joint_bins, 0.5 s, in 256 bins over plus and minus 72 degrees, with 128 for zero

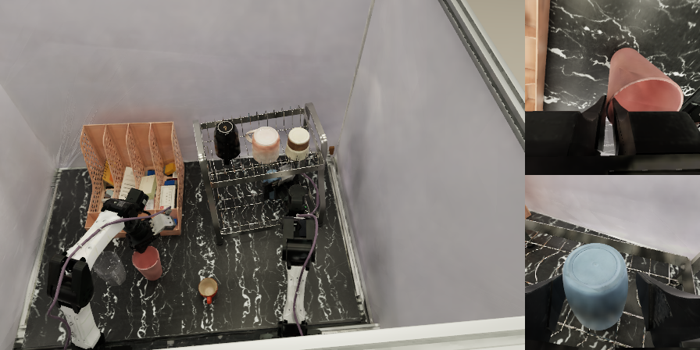R joints -8 125 65 56 -30 -3, 569 -299 115, 93 38 -5, 38 -93 2, 88. L joints -21 107 90 -68 13 46, 319 163 119, 1 -24 -97, -93 -35 8, 5. Camera -320 -183 1419, 57 -5 -82, -8 -100 0

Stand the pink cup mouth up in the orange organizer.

128 128 128 128 128 128 255 128 128 128 129 127 126 0
